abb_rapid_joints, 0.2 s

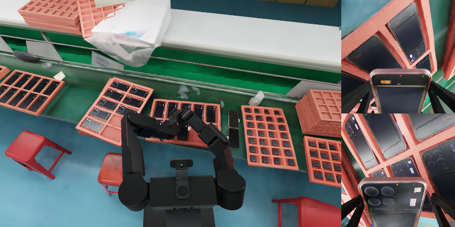R joints -55 7 50 -69 -109 -73 28, 566 0 125, 30 39 -87, -54 -69 -49, 97. L joints 86 -9 -125 94 -100 -57 60, 489 66 125, 45 28 -85, 52 69 50, 76. Camera -149 40 1312, 54 0 -84, -3 -100 -2
T_ROB_R: MoveAbsJ [-55.2,6.8,50.3,-68.9,-109.1,-72.7,28.1], vmax, fine, tool0;
T_ROB_R: g_MoveTo 96.9;
T_ROB_L: MoveAbsJ [85.9,-9.0,-124.8,93.6,-100.0,-57.1,60.3], vmax, fine, tool0;
T_ROB_L: g_MoveTo 76.1;

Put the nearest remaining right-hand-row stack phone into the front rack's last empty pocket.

T_ROB_R: MoveAbsJ [-55.6,6.7,50.7,-69.1,-109.3,-72.7,28.2], vmax, fine, tool0;
T_ROB_R: g_MoveTo 57.6;
T_ROB_L: g_MoveTo 36.0;
